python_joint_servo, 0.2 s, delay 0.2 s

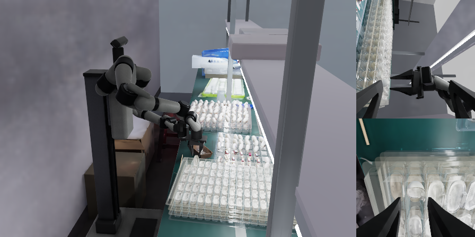R joints -45 63 -58 -111 -11 40 -67, 425 -263 128, 0 -1 -100, 100 -8 0, 31. L joints 24 34 -28 -125 100 10 -13, 391 -39 158, 73 -67 15, -3 19 98, 79. Camera 496 -1753 859, -10 93 -34, 99 11 0
right.servo_j([-0.793, 1.101, -1.008, -1.939, -0.196, 0.696, -1.170])
right.gripper.move(0.031)
left.servo_j([0.420, 0.597, -0.494, -2.186, 1.753, 0.183, -0.234])
left.gripper.move(0.079)

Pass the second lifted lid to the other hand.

right.servo_j([-0.692, 1.188, -0.879, -1.849, -0.048, 0.274, -1.129])
right.gripper.move(0.032)
left.gripper.move(0.080)
